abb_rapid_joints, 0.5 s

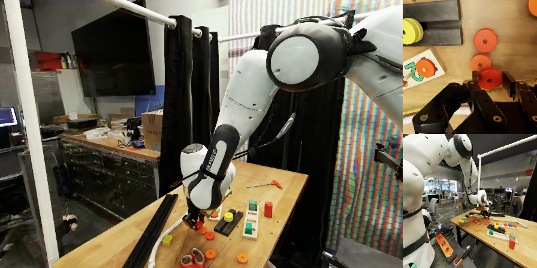R joints 18 40 -12 -116 -10 162 10, 619 54 46, 14 -15 -98, -14 97 -18, 36. Camera 108 480 561, 72 -65 -22, -68 -73 -5
MoveAbsJ [18.2,39.9,-11.6,-116.0,-9.6,162.5,9.5], vmax, fine, tool0;
g_MoveTo 35.7;

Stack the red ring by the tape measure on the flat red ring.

MoveAbsJ [23.1,35.5,-16.3,-126.1,-1.2,169.9,27.8], vmax, fine, tool0;
g_MoveTo 20.3;
